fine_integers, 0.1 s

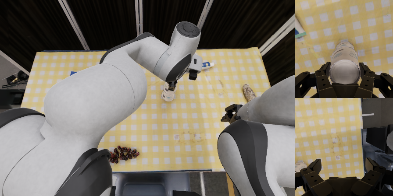R 325 -257 309, -4 1 -100, -100 0 4, 85. L 579 -99 164, 0 0 -100, -99 14 0, 56. Camera 220 -5 853, 37 2 -93, 7 -100 0
32477,-25741,30904,21991,-22100,-534,8489,57935,-9883,16429,-20572,23740,17,5595

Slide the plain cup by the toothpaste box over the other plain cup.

32477,-25742,30905,21991,-22100,-534,8489,57959,-9925,15237,-20597,23753,18,5589
